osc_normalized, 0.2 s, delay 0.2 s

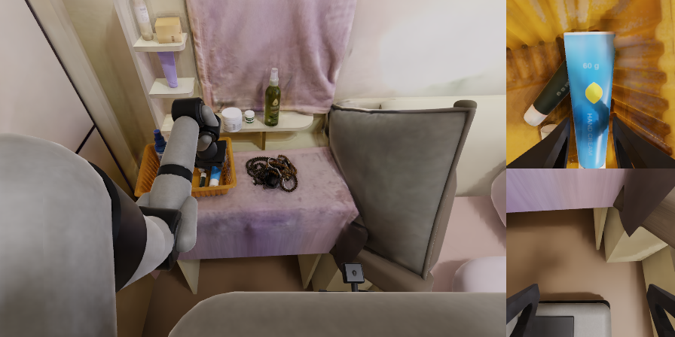R 283 -163 -112, 67 -1 -74, -1 -100 0, 89. L 594 177 40, 26 -11 -96, -6 -99 9, 35. Base. Camera 65 62 580, 70 0 -72, 0 -100 0

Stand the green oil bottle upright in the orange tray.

[0.000, 0.000, 0.000, 0.000, 0.000, 0.000, -0.97, -0.022, -0.065, 0.157, -0.014, -0.166, -0.027, 0.19, 0.000, 0.000, 0.000]
